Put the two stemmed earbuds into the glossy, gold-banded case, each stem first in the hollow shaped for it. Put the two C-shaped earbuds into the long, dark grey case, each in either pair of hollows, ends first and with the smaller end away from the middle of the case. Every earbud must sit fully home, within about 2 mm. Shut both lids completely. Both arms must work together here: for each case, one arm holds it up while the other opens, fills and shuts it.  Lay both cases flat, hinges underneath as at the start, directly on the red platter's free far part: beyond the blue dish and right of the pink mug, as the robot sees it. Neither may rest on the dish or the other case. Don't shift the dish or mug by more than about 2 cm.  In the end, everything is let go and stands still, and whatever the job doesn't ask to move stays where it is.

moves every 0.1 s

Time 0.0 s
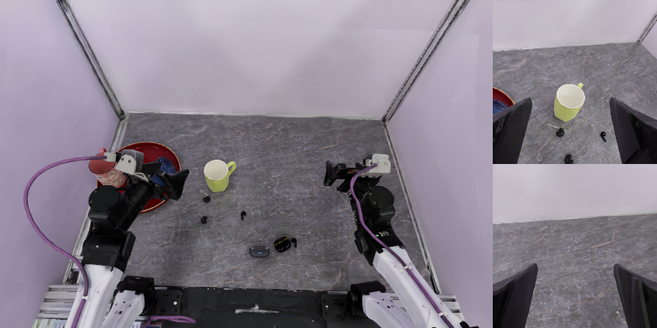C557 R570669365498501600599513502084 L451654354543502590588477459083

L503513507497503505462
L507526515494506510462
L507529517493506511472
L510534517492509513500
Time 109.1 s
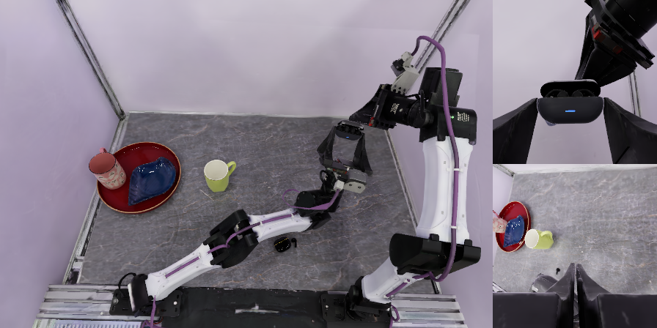C557 R569635379451549572584550523000 L565636368523423560597511477068

R493498478495497503500
R493496477495497503500
R493491478498497502500
R493488479500497502500
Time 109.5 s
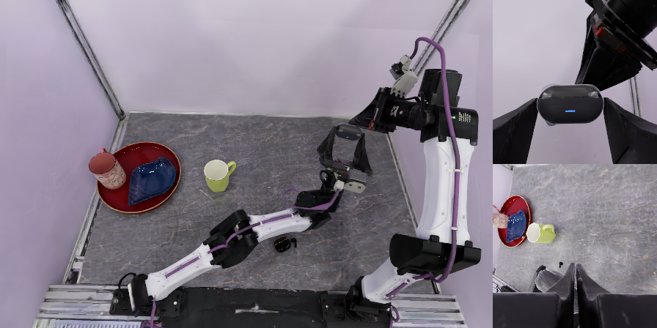C557 R568636376451552570583552520000 L565636368523423560597511477068

R493488478501497502500
R493489479501497502500
R493490480500497502500
R493493482500497502500
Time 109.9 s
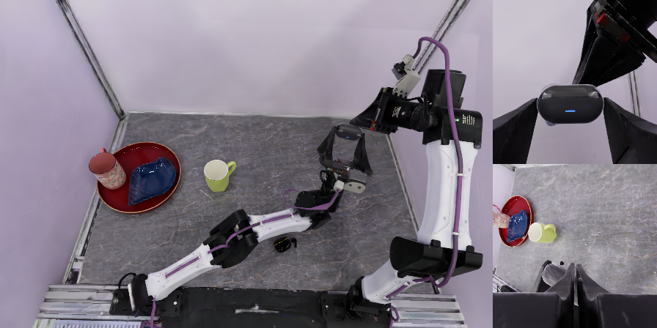C557 R568634375451551570583551521000 L565636368523423560597511477068

R494496485499497502500
R494496485499497502500
R494496485499497502500
R494497486498497502500
R495499488498498502500
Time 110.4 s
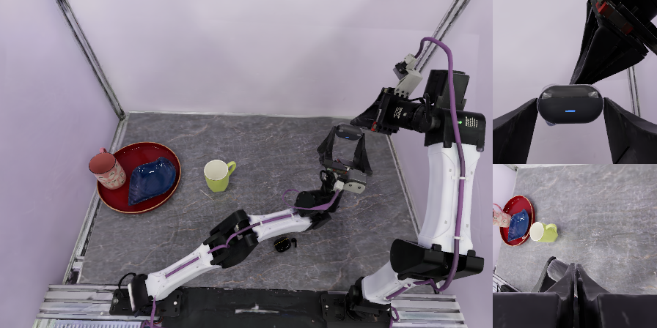C557 R568633373450550571583550523000 L564636367523423559597511477068

R496502491497498502500
R497505494496499502500
R497507496496499502500 L501502501
R498507497496499502500 L501502502
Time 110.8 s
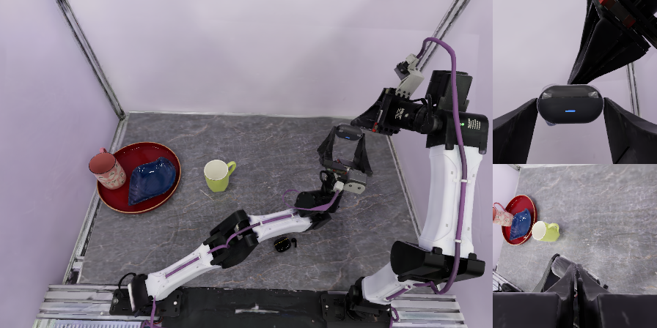C557 R567631372449549571583551524000 L564636367523423559597511477068

R498507497496499502500 L501502501
R498506498496500501500 L500502502
R498506498496500501500 L500501502
R498506498496500501500 L501502502
R502502499496500501500 L500502502
R505498499496500501500 L500501501
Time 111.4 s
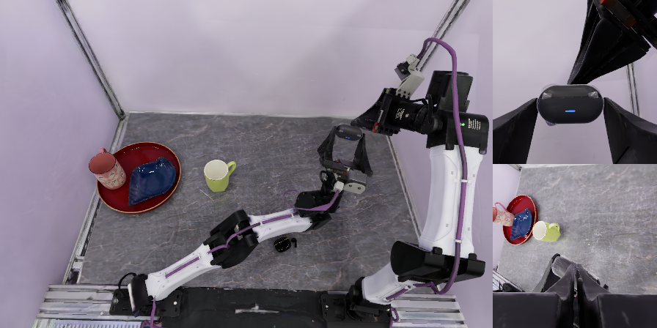C557 R567631372449549571582551524000 L565636367523423559597511477068

R511493495499501499500 L500501502
R517490493502503498500 L500501502
R524491491507505495500 L496503517498498502490
R529488492512507492500 L490503530496498504490
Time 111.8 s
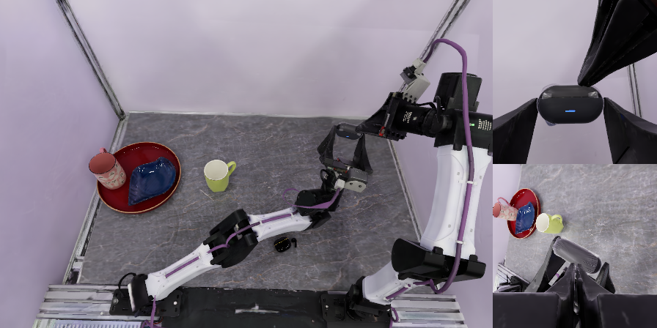C557 R570632366448552568581555520000 L564636370524424560597513478068

R532482494518508489500 L488505540495498506490
R526479502518506489500 L494506530495500506490
R527478507521506488500 L495503526494501506490
R530480511521507487500 L496499522494503505490
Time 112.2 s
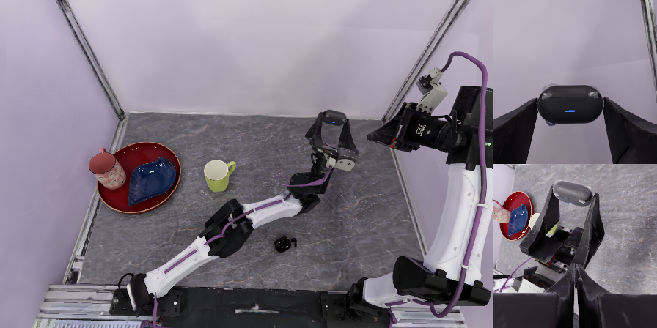C557 R574630359453550573584550520000 L560641384525429566597518483068

R536481510522509487500 L492496526494503505490
R531478512521508487500 L493489516496503503490
R523477516519505489500 L486485519496502502490
R517479520516503490500 L485486520496503502490
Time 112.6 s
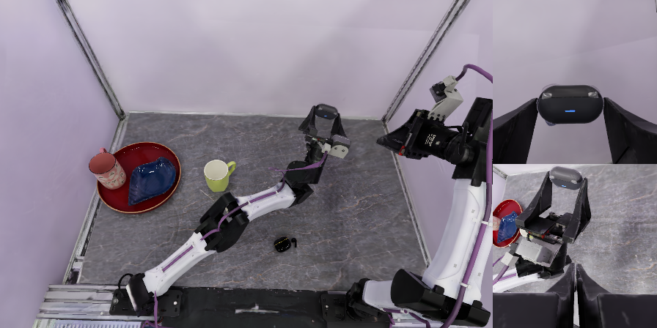C557 R579629356460547579588545518000 L557645394528436572596524484068

R516484523513503492500 L485488522495503503490
R516486523512503492500 L489487513497504501490
R516486522512503493500 L486489515496503501490
R515487521511503493500 L486491515495504502490
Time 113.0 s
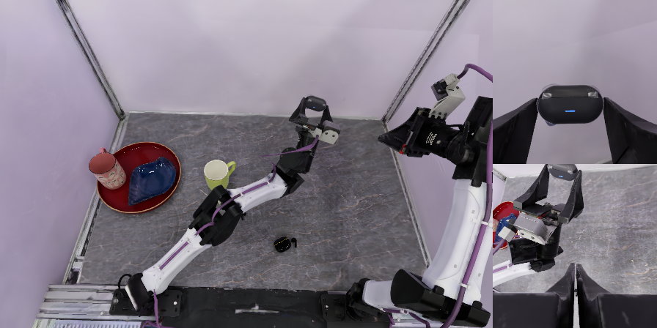C557 R580627357461544581589541521000 L551648405530444577595529484068

R514489519509503494500 L483492519494504502490
R510491515507503495500 L487487512496504500490
R507491511506502496500 L482487513496503499490
R504490505505501497500 L482490513495503500490
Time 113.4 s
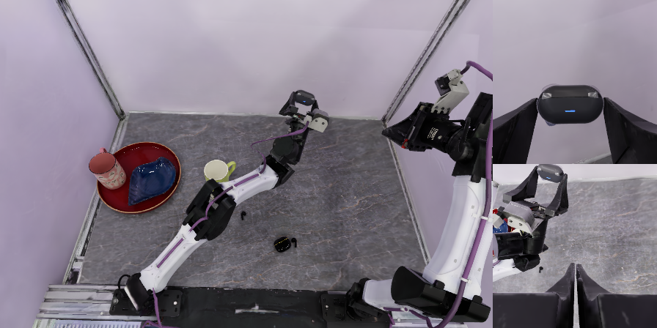C557 R583627361464542583590538520000 L545651414530451582594531484068

R501491502504500499500 L480493515494503501490
R499494500 L485488509496503499490
R499495499 L481488510496502498490
R499497498 L479490509495502498490
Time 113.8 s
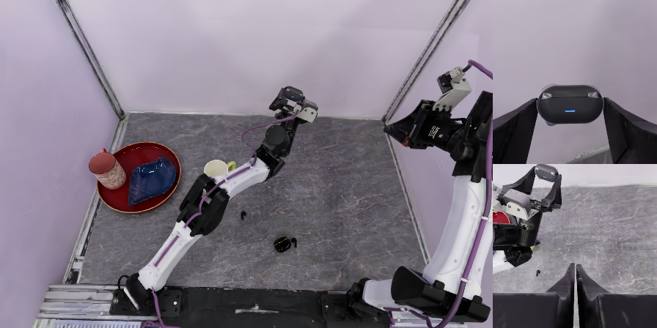C557 R583626362465540585591535521000 L537656423530460587593534484068

R498497497 L477492511493502499490
R498498498 L482488506495502498490
R498499498 L478487507495502497490
R498500498 L477490506495502497490
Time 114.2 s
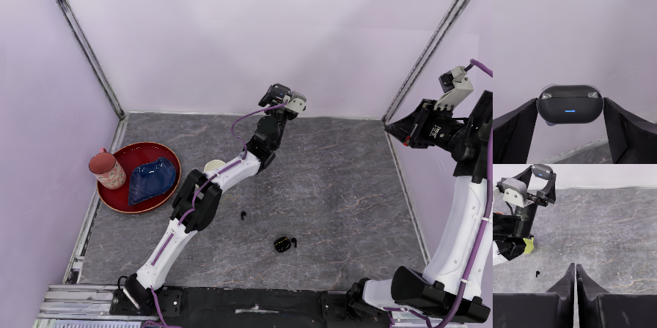C557 R584625362465540585591535521000 L529659429528469591592536484068

R498501498 L474494508493502497490
R498501498 L481489504496502497490
R498502498 L478489504496501496490
R499502498 L477491503495501496490
